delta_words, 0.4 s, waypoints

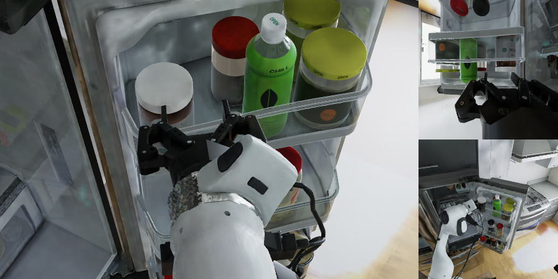R -18 590 443, -11 36 93, -99 0 -12, 69. Camera 1329, 0 83 56, 100 0 0

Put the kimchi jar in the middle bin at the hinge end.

R left 37 down 7 near 1 tipaway 1 cw 2 close 1
